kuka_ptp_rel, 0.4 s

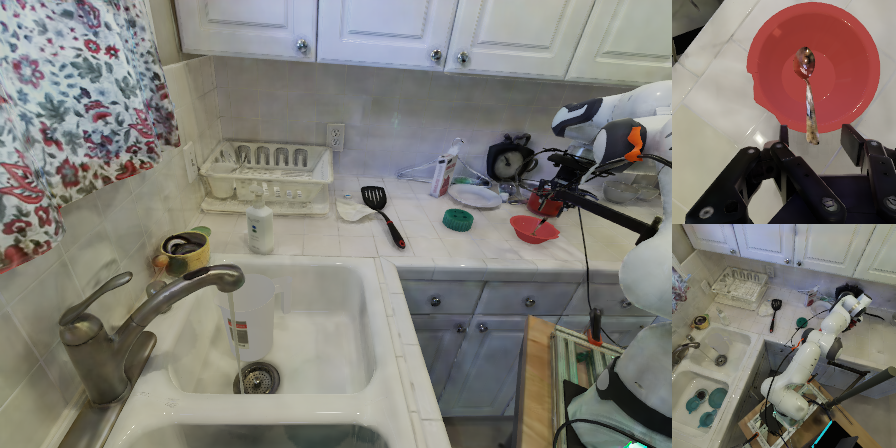R joints -76 56 -13 -54 20 91 24, 131 -682 82, 12 34 -93, 94 -35 -1, 54. Camera 312 532 569, 39 -76 -51, -87 -49 6

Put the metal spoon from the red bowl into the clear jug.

PTP_REL {A1 0.03, A2 0.91, A3 0.06, A4 -0.20, A5 0.10, A6 1.02, A7 -0.20}
GRIP(40.2)
